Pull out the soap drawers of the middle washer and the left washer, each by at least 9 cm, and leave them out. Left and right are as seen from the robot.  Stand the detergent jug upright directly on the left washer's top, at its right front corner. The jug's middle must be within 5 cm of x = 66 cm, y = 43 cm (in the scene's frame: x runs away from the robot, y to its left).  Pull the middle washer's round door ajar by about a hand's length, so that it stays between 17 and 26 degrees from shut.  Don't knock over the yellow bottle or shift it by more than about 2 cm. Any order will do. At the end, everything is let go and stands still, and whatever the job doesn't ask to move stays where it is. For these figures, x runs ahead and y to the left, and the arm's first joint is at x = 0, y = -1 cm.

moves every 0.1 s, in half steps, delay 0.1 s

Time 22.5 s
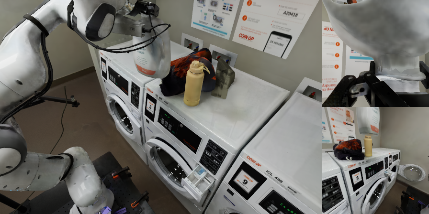C544 R490549443538543582409502542059e400586314

R468486681504500503490
R472486681504500503490e590480604
R474484681506500503490
R475484683506500503490
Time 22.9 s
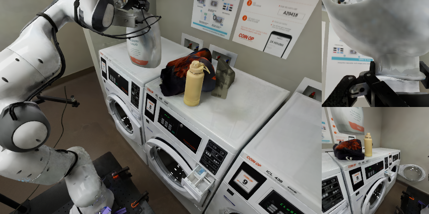C544 R479551468535544583407503538059e408583325

R477492682509500505490
R479500682509498505490
R486524673511498507490
R493546666511496509490
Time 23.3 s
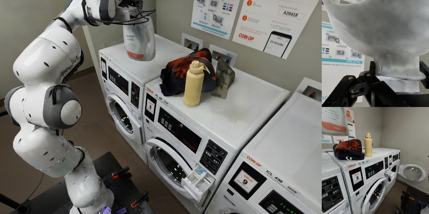C544 R471555494534545582407505536059e421583339

R506580642511498509490
R509608622511498509490
R514628593511498507490
R513640569509500505490
